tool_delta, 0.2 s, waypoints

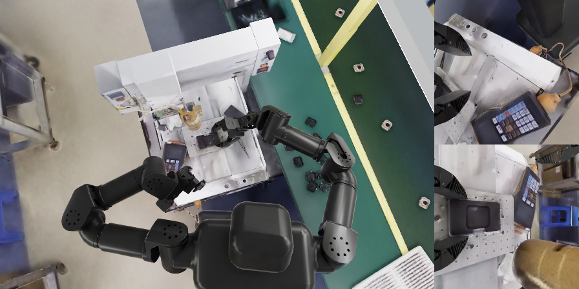R -13 1246 284, -69 70 -19, -26 0 96, 62. L -94 1188 108, 23 94 24, -72 0 69, 60. Camera 1267, -1 98 20, 100 1 0

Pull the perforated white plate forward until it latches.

R500482500501500500460 L500500500500500500501
